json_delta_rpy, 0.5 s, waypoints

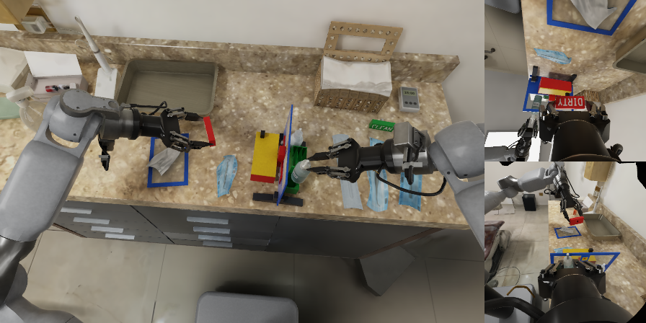R 477 -105 200, 13 77 -63, 99 -7 12, 21. L 561 144 177, 27 -81 -52, 95 32 0, 72. Camera 176 24 821, 43 3 -90, 8 -100 0

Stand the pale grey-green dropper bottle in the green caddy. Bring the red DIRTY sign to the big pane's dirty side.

{"right": {"position": {"x": 0.9, "y": 14.4, "z": -21.8}, "rotation": {"roll": 0.0, "pitch": -0.6, "yaw": 0.9}, "grip": 0.00}, "left": {"position": {"x": -3.4, "y": -51.3, "z": 13.2}, "rotation": {"roll": 0.0, "pitch": 0.2, "yaw": -8.9}, "grip": 0.35}}
